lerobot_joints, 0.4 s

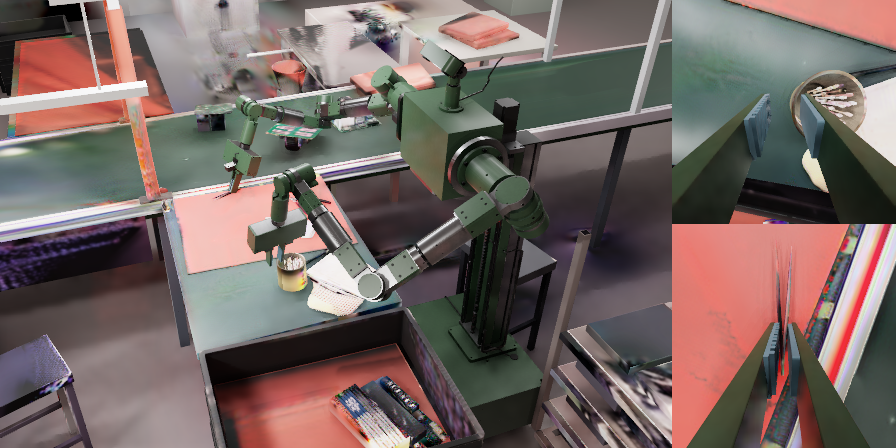R joints 137 -36 -114 -89 64 94 -4, 523 -517 19, 36 12 -92, 33 -95 0, 8. L joints -146 -95 146 -86 -51 103 7, 521 28 106, 5 -25 -97, -98 -22 1, 27. Camera 863 1477 1233, -28 -78 -56, -94 34 0
{"right_j1.pos": 137.0, "right_j2.pos": -36.5, "right_j3.pos": -113.7, "right_j4.pos": -88.9, "right_j5.pos": 64.1, "right_j6.pos": 93.6, "right_j7.pos": -3.8, "right_grip.pos": 9, "left_j1.pos": -146.1, "left_j2.pos": -95.3, "left_j3.pos": 146.0, "left_j4.pos": -86.4, "left_j5.pos": -50.8, "left_j6.pos": 103.3, "left_j7.pos": 6.6, "left_grip.pos": 32}

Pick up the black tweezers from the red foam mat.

{"right_j1.pos": 137.0, "right_j2.pos": -36.5, "right_j3.pos": -113.7, "right_j4.pos": -88.9, "right_j5.pos": 64.1, "right_j6.pos": 93.6, "right_j7.pos": -3.8, "right_grip.pos": 0, "left_j1.pos": -141.7, "left_j2.pos": -95.5, "left_j3.pos": 145.7, "left_j4.pos": -88.2, "left_j5.pos": -46.5, "left_j6.pos": 103.4, "left_j7.pos": 7.5, "left_grip.pos": 31}
